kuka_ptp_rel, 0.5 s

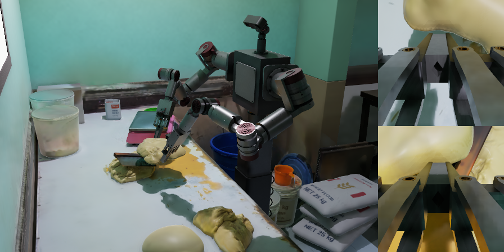R joints 140 -76 -101 -97 35 106 0, 451 -154 161, 43 36 -83, 65 -76 1, 0. L joints 23 65 -23 -89 -60 66 -17, 494 120 156, 29 -46 -84, -85 -52 -1, 0. Camera 943 1674 907, -32 -88 -34, -94 35 0

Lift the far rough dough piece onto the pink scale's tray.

R: PTP_REL {A1 -8.68, A2 11.67, A3 11.72, A4 -12.15, A5 11.87, A6 5.93, A7 -2.48}
R: GRIP(0.1)
L: PTP_REL {A1 -4.23, A2 12.28, A3 2.75, A4 7.13, A5 0.49, A6 -0.05, A7 -0.93}
